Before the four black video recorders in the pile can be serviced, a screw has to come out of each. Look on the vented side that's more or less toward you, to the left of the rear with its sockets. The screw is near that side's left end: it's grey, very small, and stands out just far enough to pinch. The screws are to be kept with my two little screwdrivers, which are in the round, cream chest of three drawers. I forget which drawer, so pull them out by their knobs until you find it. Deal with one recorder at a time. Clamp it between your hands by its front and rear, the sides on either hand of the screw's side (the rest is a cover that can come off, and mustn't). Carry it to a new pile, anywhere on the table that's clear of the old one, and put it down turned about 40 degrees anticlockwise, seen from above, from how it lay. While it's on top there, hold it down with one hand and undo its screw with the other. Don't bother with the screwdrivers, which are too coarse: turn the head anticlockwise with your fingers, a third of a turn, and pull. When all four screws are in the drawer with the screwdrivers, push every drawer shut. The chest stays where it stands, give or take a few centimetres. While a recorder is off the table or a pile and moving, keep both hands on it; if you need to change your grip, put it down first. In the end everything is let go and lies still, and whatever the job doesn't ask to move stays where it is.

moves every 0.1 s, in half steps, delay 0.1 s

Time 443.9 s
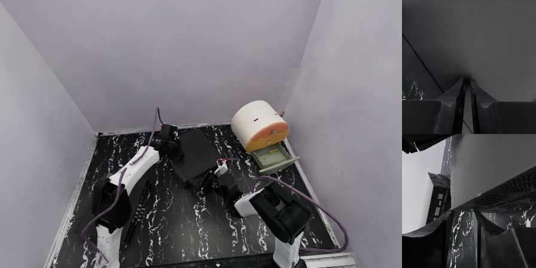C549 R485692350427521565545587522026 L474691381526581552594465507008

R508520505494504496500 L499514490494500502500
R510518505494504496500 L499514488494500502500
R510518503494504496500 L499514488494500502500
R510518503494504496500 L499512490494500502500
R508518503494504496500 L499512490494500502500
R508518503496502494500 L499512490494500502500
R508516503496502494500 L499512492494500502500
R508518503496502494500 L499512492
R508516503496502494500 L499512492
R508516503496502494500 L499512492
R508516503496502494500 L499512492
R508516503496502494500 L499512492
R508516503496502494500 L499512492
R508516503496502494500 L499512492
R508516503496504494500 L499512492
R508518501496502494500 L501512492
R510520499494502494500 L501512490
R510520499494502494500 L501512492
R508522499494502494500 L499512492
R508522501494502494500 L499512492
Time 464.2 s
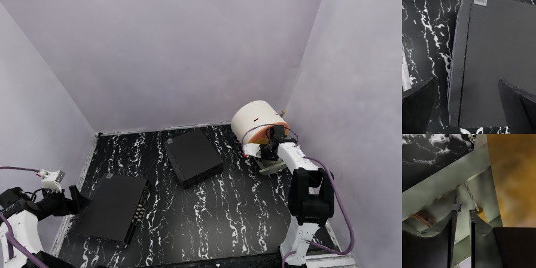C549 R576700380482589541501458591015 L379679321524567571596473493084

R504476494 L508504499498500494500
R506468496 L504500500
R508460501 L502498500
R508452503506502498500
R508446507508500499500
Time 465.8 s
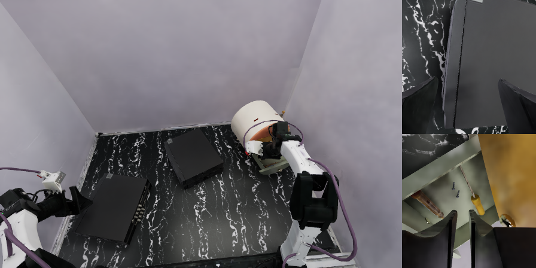C549 R577693379483589542502457590015 L380679320525566571595471493084

R500508500 L498504500
R500508500
R500508500 L498504500
R500508500
R500508500
R500508500
R500508500
R500508500
R493476485498502504500
R486444473498504506500
R463432457497510512505
R441420448499514516505
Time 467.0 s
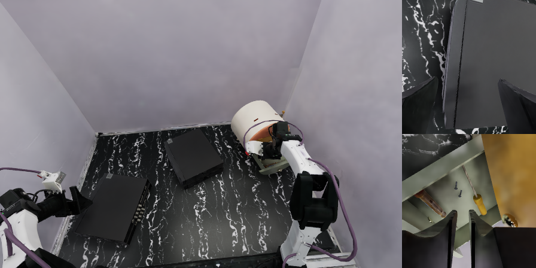C549 R576691377482590540504460591016 L380679320525566571596471493084

R441428452501514516500
R421452451501514520505
R413480448494518524505
R410498442492520526500
R404502441492522528506
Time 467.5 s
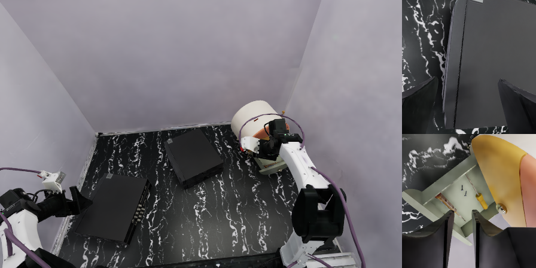C549 R562682369477587543517460590024 L380679320525566571596471493084

R403498445496524528505
R405492451498526528500
R432490467501520522500
R434490469501522522505
R432494467501524522505
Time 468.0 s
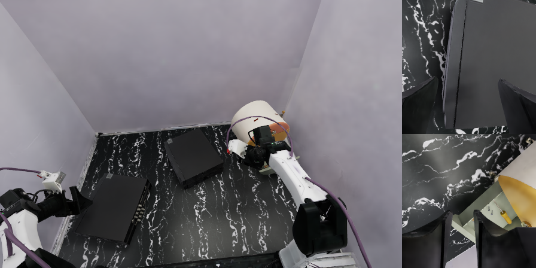C549 R547681361471585544532465588031 L380679320525566571596471493084

R419496458500524524500
R434492467501518518500
R438488470503522518505
R440490472503526518505
R426494463503528520500
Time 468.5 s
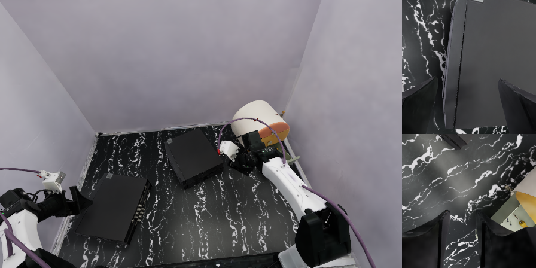C549 R535681355466582546543471585037 L380679320525566571596471493084

R438494470503520516500
R440490474503522518506
R440490476503526518506
R428494467503528520500
R440494472503522516500
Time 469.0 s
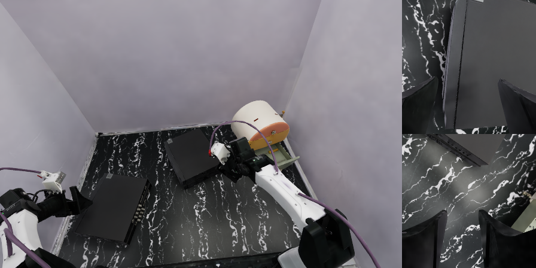C549 R519681348462579547554478581042 L380679320525566570596471493084

R442490472505524518505
R441488476505528520505
R428488469504530522500
R440490476505522518500
R441490478505524520505
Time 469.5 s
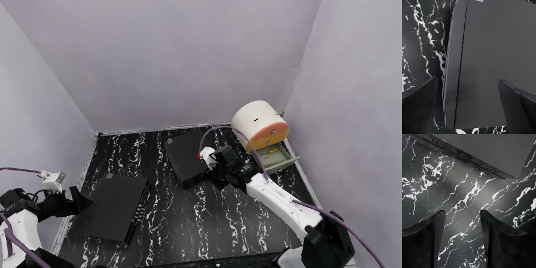C549 R507680341458576550562484577046 L380679320525566570596471493084

R443490478505528520505
R430492471504530522500
R440492476505522518500
R439494478505524520505
R441498482503528520505
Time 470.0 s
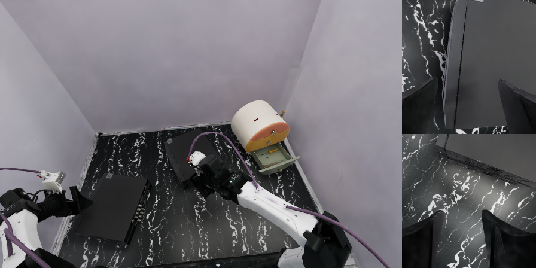C549 R495678335455572553571492570052 L380679320525566570596471493084

R428500475502532522500
R441504480503524516500
R437504482503526518506
R437496488503528520506
R421490483504532524500
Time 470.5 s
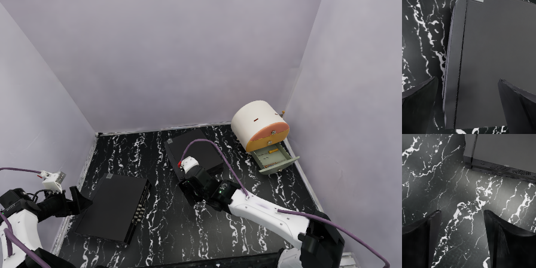C549 R483680329456569557580500561060 L380679320525566570596471493084

R433488487505524520500
R427478489506526524505
R426474491508528527505
R413472486508532529500
R429478487508524523500
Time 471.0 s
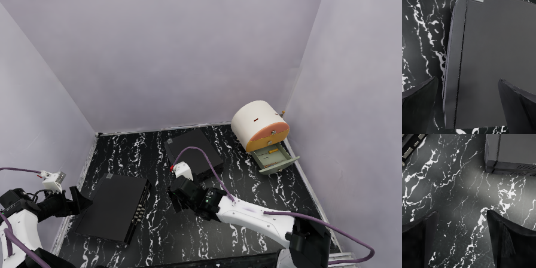C549 R470680323455565561585509553065 L380679320525566570596471493084

R429478485506526524505
R431478489506530524505
R413474482508532529500
R431478485506524522500
R433482481506526522505
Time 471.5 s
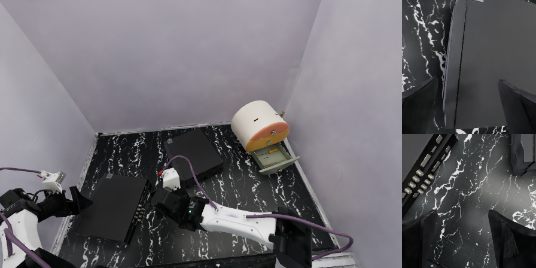C549 R456680317454561565588519544070 L380679320525566570596471493084

R435480486506530524505
R419478480506532526500
R439486482507524520500
R441490478505524518506
R443490482505528518506
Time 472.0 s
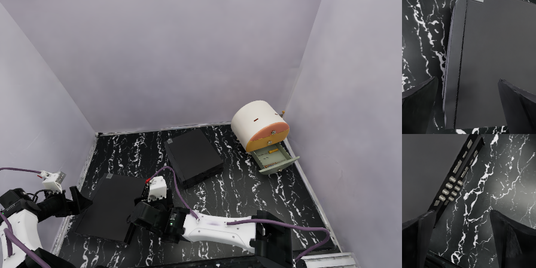C549 R445679312454557568589529536075 L380679320525566570596471493084

R431482479504530522500
R445490478505526516500
R461498477505524512505
R471496488505524508505
R472494494505522508500
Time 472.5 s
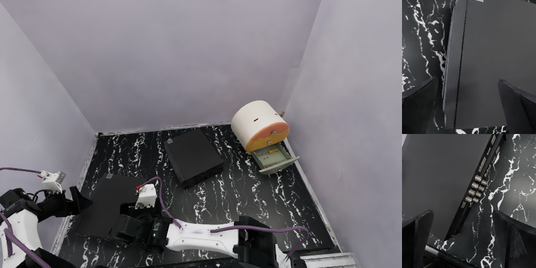C549 R433677308455552573588540526083 L380679320525566570596471493084

R476494492505520508500
R485500491506516504500
R488498493508516503500
R488498493508514503500
R490498495508514503500
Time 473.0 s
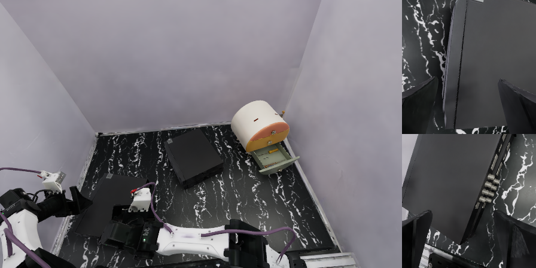C549 R427676306457550575587545520083 L380679320525566570596471493084

R490498495508512501500
R490498495508512501500
R494498496508510501500
R502500498508510499500
R506500500508508497500
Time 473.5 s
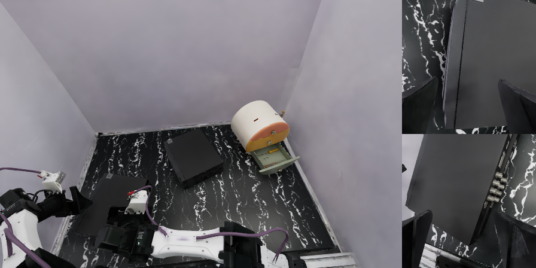C549 R425676305457549576586547518083 L380679320525566570596471493084

R506500502508508497500
R506500502508508497500
R506498502508508497500
R504498500506506496500
R504500500506504496500
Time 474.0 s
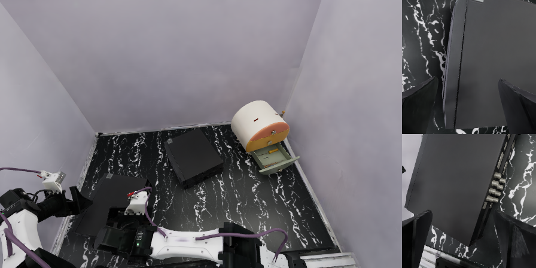C549 R425676305460548578587546517083 L380679320525566570596471493084

R504498502
R504500502
hold
hold
hold
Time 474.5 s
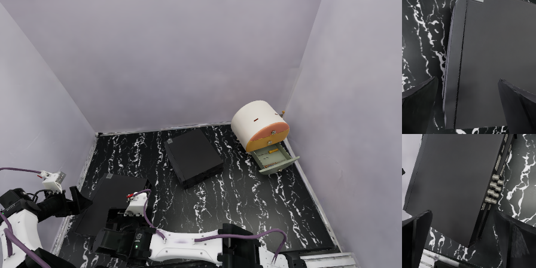C549 R425676305461547580588545516083 L380679320525566570596471493084

hold
R497520520 L501520518496502496500
R493538538498496500500 L500542536492502493500
R488554555 L499560550491502491500
R488568563498492498500 L498562552490502493500
R488558555498492498500 L495540540
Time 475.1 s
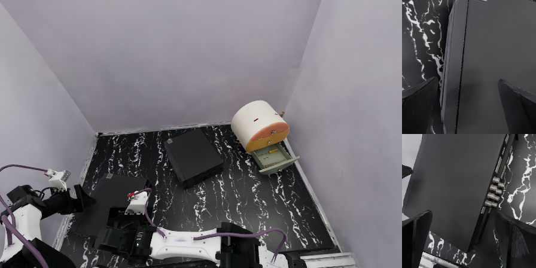C549 R425681311462547580588544516083 L381689326531569565593464493084

R485552541498490500500 L494526530496500498500
R480538527498490504500 L499518522498500496500
R479534521498490504500 L503520518497502492500
R483532515498492502500 L501510516
R487534517498494500500 L505502512500502494500
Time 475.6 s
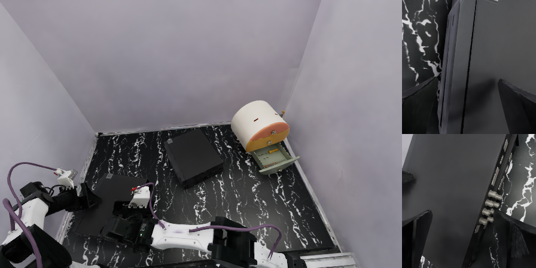C549 R423687315460546579588545518083 L381695328535570562591459495084

R489532515498494500500 L507494513
R485528513498494500500 L509492511504502494500
R485522511498494502500 L511494511504502494500
R483518513498494502500 L509494511504502494500
R479510513498494504500 L509492511504502494500
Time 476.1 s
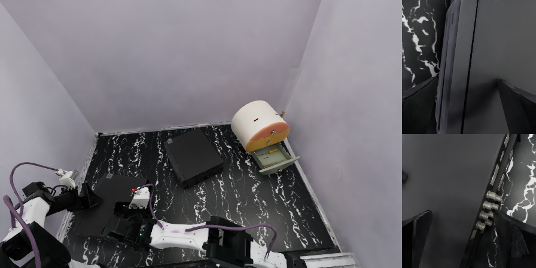C549 R422692316460547579588543519083 L381695328535570561591458496084

R477504512498496506500 L509492511504502496500
R479496513498496506500 L509492511504504496500
R483490513498496506500 L507492511506504496500
R487490511498496506500 L507492509506504496500
R489490511498496506500 L505490508506502496500
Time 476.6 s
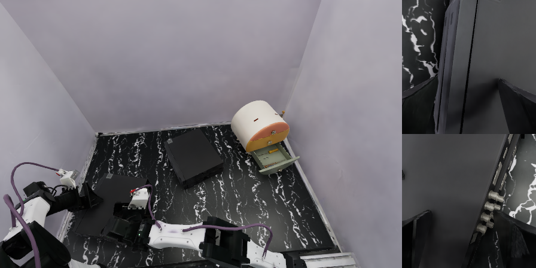C549 R420693316460547579588543519083 L382695328537570561590457496084

R491492509498496504500 L503490508
R491494511498496504500 L502492506
R491494509 L500494506
R492494505 L498496504
R492496501 L498496502
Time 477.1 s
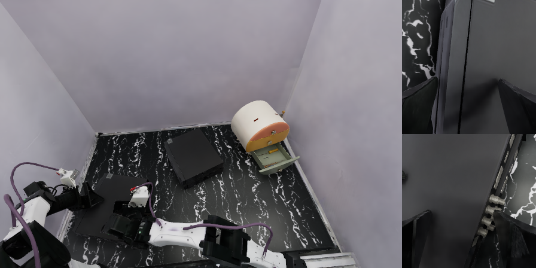C549 R420693318459548578588544519083 L383694329538568562589456494084

R494498498 L498496502
R496500496 L498498500
hold
hold
hold
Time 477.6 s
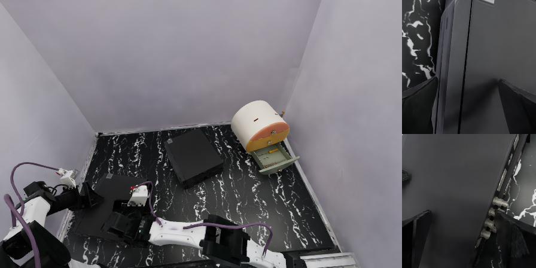C549 R419692318458548577587545520083 L383694329538568563589456494084

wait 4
R492502503 L508498499498500500500
R480502505 L518498497498500498500
R468488500499498508500 L535498490495502490500
R466474492499496516500 L547500483491504481500
R463454487498494526500 L558496480492504475500
R453436487498494534500 L568492479492506471500
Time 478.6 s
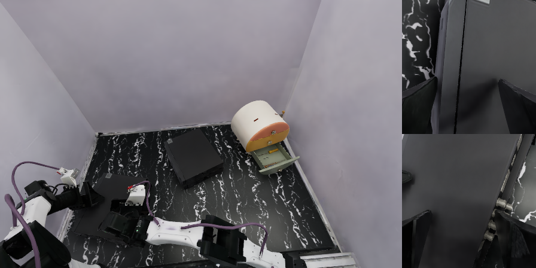C549 R417692319458547578587544520084 L383694330538568563589456494085

R460432497500494534500 L572490479492502469500
R465428510502494534500 L578488475494500468500
R467428514502490534500 L578488475494494468500
R469428514500486534500 L580488475496490468500
R473426516500482536500 L582490476496484466500
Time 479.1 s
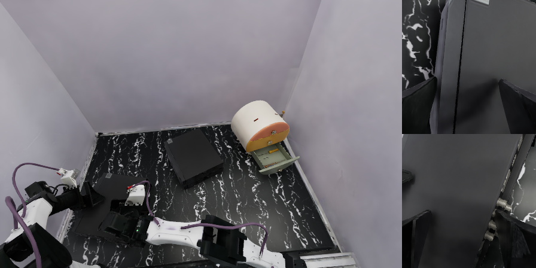C549 R417692320458546578588543522084 L384694330534567566590457497086

R475424520498478536500 L584490476496482466500
R478422527496470536500 L588490478498476466500
R478420531495462538500 L589490486500470466500
R478420533495454538500 L593488494504462468500
R476418530496448536500 L592486502506458472500
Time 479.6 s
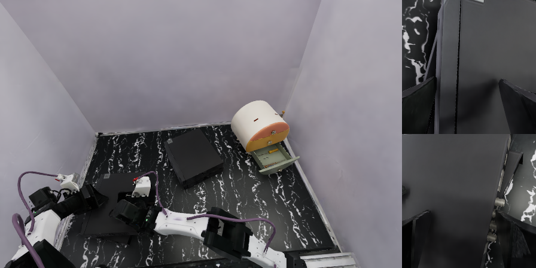C549 R424694331452549573586542528085 L390693328520564574589456513086

R470410524498442536500 L588486510510454475500
R467410516498438534500 L581482520514450477500
R460414497498434532500 L570476527517448479500
R457416485498434530500 L564472532521448481500
R452418471496436530500 L554468534523452482500
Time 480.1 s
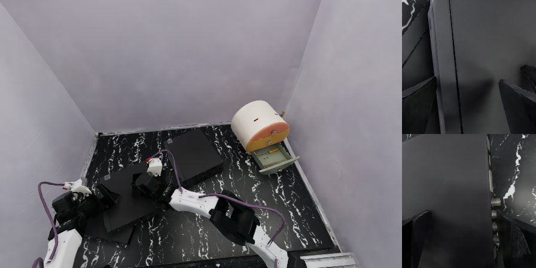C549 R430694348442551563581543540085 L402693328499561579581454537086

R449418460496436530500 L546462537525454484500
R443420452496440530500 L538460537527458484500
R439420448496444528500 L531458538529462486500
R436422444496448528500 L527456538531468486500
R432422441496450528500 L523454538531472488500
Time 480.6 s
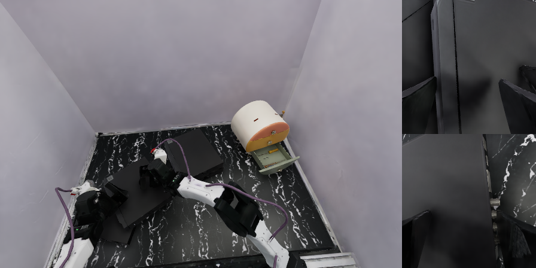C549 R433695353434553553575543550085 L408692330482559578571452552086

R444442446492456524500 L518472533523474490500
R457460453491458517500 L514488527515476493500
R469470462491466515500 L507498520508478497500
R478480472491472511500 L499508514504480498500
R491482485493478510500 L488512501502484498500
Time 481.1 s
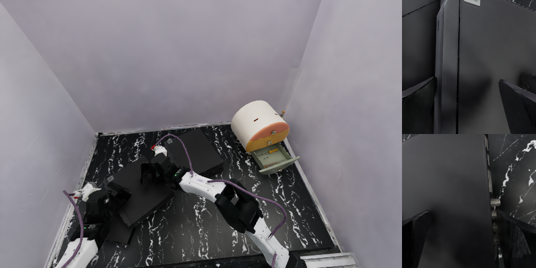C549 R434695354430554546571545555085 L408693330471558576565453560086

R498484496495484510500 L480512493500488498500
R506486502495488508500 L475512486500490500500
R510488507498490506500 L473514482500492500500
R511490511500492504500 L469516478498490502500
R511490511500496504500 L471518480498490504500
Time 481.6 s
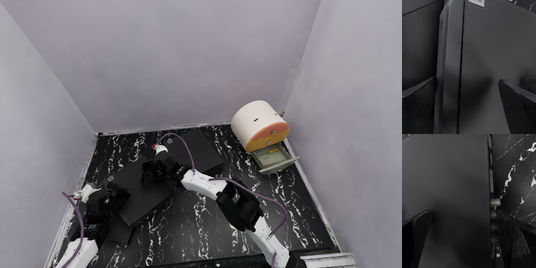C549 R435694355427554542568547557085 L407693330472558577563451560085

R511492511 L471520480496492506500
R511494509 L471524478494494506500
R510496505500496504500 L469522478496494506500
R504496500500494504500 L479520487495494508500
R498498494 L488520493495494508500
